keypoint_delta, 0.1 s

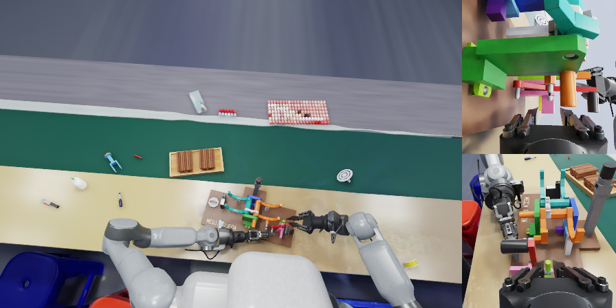R 259 1136 240, -72 67 18, 25 1 97, 17. L 191 1176 189, 99 9 8, 9 -100 -1, 38. Camera 1256, 1 90 45, 100 -1 0

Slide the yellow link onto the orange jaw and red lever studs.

R515471496501501505499501496 L500500500501496500500505500
